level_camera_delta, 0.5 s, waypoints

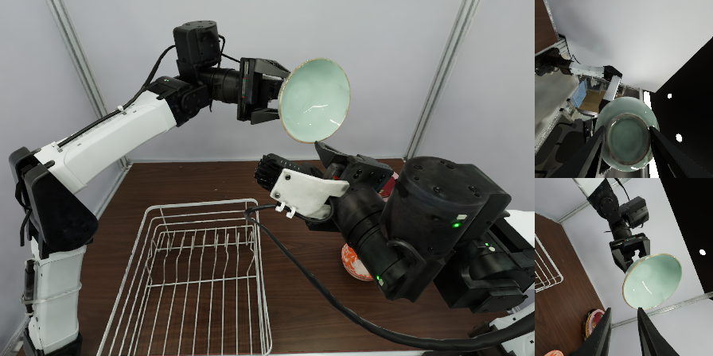R 66 221 311, -31 -2 95, 41 -90 12, 31. L 42 183 435, 90 -1 -43, 11 -96 26, 54. Camera 657, -1 63 77, 100 1 0

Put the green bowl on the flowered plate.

R488499529498500499501 L500500500500500500459
